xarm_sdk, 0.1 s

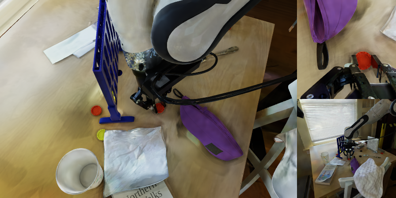R 649 245 14, -24 24 -94, 71 71 0, 29. Camera 657 484 531, 4 -45 -89, -100 -9 0
arm.set_servo_cartesian([649.4, 244.6, 14.0, 179.8, -19.8, 135.0])
arm.set_gripper_position(281)

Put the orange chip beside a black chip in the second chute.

arm.set_servo_cartesian([646.2, 244.6, 25.2, 180.1, -19.4, 135.2])
arm.set_gripper_position(2)
